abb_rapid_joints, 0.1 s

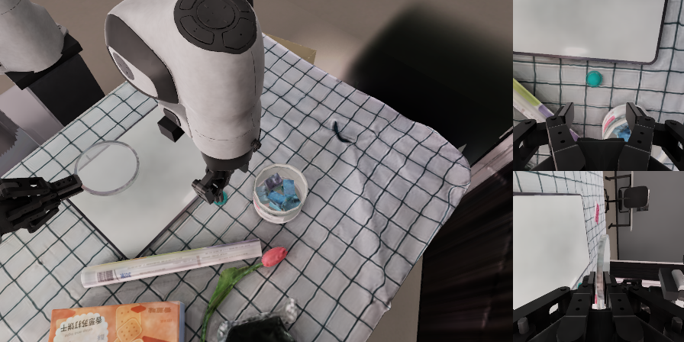R joints 0 24 20 -137 110 122 63, 441 104 126, 16 95 -28, 7 27 96, 9. L joints 7 28 -3 -111 1 138 133, 612 293 95, -3 -2 -100, -10 99 -2, 60. Camera 808 142 621, -30 33 -90, 75 67 0
T_ROB_R: MoveAbsJ [0.5,24.0,20.0,-137.5,110.4,121.8,62.9], vmax, fine, tool0;
T_ROB_R: g_MoveTo 9.1;
T_ROB_L: MoveAbsJ [7.0,28.0,-3.1,-111.4,0.6,138.0,133.1], vmax, fine, tool0;
T_ROB_L: g_MoveTo 60.2;

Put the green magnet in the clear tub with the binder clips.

T_ROB_R: MoveAbsJ [0.2,23.7,19.6,-137.6,111.0,120.5,61.6], vmax, fine, tool0;
T_ROB_R: g_MoveTo 0.4;
T_ROB_L: MoveAbsJ [6.7,26.2,-3.3,-117.0,2.4,143.2,135.7], vmax, fine, tool0;
